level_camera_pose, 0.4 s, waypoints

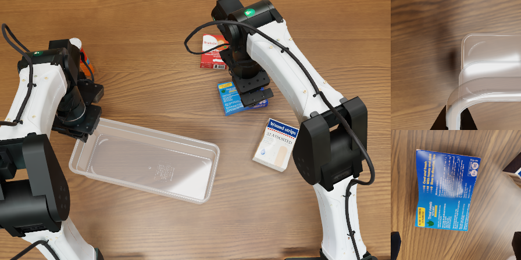R 108 810 389, 7 100 2, 36 -1 -93, 97. L -260 835 276, -4 98 -19, 97 -1 -23, 9. Camera 923, 0 94 33, 100 0 0
R527702347507600502536499407097 L435709319496598481597499477009

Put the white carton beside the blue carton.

R542704330490599488577500436097 L435709319496598481597499477000
